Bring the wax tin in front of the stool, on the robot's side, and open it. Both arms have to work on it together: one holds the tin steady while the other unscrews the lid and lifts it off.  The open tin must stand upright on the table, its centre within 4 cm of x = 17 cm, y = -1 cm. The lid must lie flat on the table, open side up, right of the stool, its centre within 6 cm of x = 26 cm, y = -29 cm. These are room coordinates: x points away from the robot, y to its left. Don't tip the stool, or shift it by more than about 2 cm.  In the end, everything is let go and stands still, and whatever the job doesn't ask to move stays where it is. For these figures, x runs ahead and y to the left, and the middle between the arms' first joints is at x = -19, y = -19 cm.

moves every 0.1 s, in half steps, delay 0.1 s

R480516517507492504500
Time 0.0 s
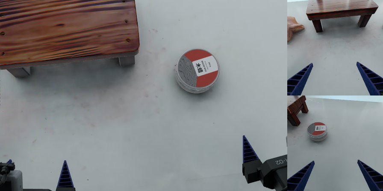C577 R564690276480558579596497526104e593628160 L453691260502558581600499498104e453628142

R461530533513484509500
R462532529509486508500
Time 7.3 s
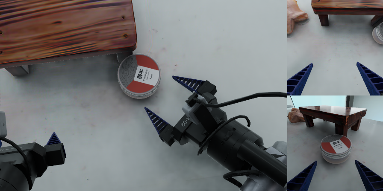C577 R511707299427529562564500577092e603648215 L447689271497580560599494514104e445649170

R502502498500500500511
R500500500500502500506
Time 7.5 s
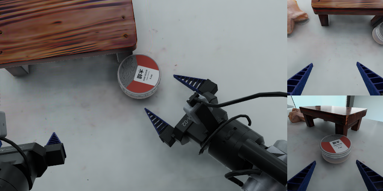C577 R511707299427529561564500577102e603648215 L447689271497580560599494514104e445649170

hold
hold
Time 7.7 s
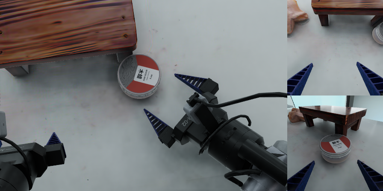C577 R511707299427529562565500576103e603648215 L447689271497580560599494514104e445649170

hold
R480508518
R463516531
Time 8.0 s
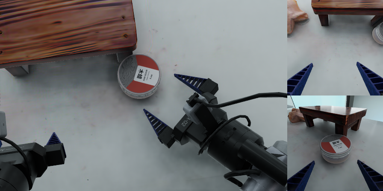C577 R510708300427529562565500576103e601649217 L447689271497580560599494514104e445649170

R458514535
R478510518
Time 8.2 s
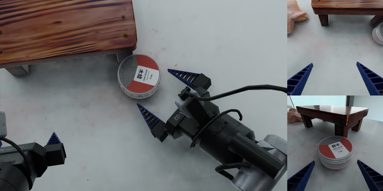C577 R506710304427529562565500576103e598650219 L447689271497580560599494514104e445649170

R481506515
R478508516
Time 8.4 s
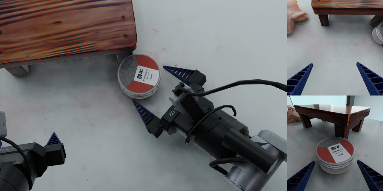C577 R504711305427530562565500576103e596651221 L447689271497580560599494514104e445649170

R476506518
R483506515
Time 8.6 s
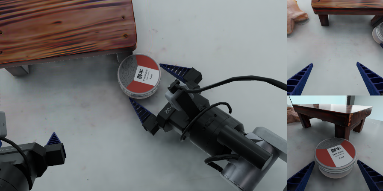C577 R502711307427529562565500576103e594651223 L447689271497580560599494514104e445649170

R486504511
R486502507
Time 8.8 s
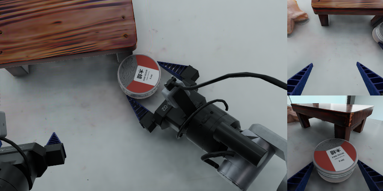C577 R501712308427529562565500576103e592652224 L447689271497580560599494514104e445649170

R486502507
R488504508
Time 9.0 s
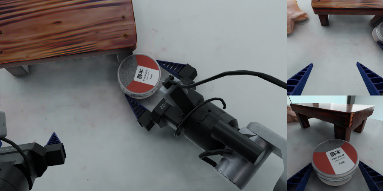C577 R500712309427529562565500576103e591652225 L447689271497580560599494514104e445649170

R488502508
R489502506
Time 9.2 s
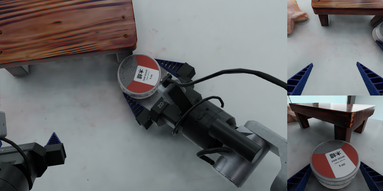C577 R499713310427529562565500576103e590652226 L447689271497580560599494514104e445649170

R491500504500498502460
R496500501500498502460
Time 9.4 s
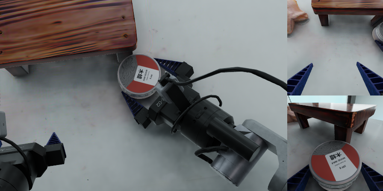C577 R498713310427529562564500576093e590652227 L447689271497580560599494514104e445649170

R500500500500500500460
R500500500498502500460
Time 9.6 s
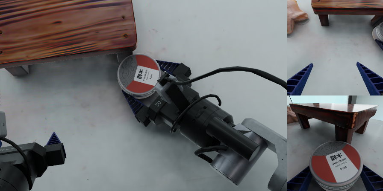C577 R498713310427529561564500577093e590652227 L447689271497580560599494514104e445649170

R500500500498500500460
hold
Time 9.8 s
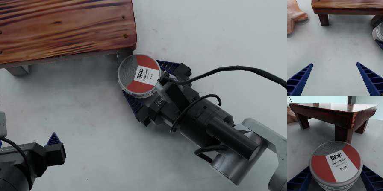C577 R498713310427529561564500577093e590652227 L447689271497580560599494514104e445649170

hold
hold
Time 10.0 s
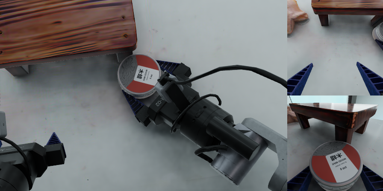C577 R498713310427529561564500577093e590652227 L447689271497580560599494514104e445649170

hold
R499486473500494500490 L493496513492498498500
R496472446500490500490 L485490526486494497500
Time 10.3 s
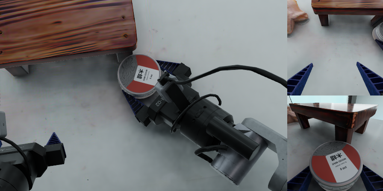C577 R498712308426530560563500578093e592651226 L447689271497582557599493515104e444651174

R494466436500488502490 L480484537486492497500
R473472442502486500490 L489490536484492497500e450504598
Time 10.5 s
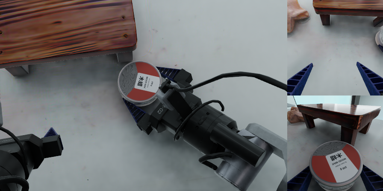C577 R498709302423530557560501580093e595651224 L446687274496585552598493518104e441652183

R455482448502484500490 L498496538482490496500e448496600
R447486451502484500490 L503498535482492498500
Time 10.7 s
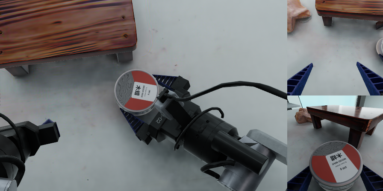C577 R494708296421530553556502583093e596650223 L445687278496589546597493523104e437653193

R438490465502486500490 L515506527482494498500
R427490475504486501490 L522514521480492496500e465480575
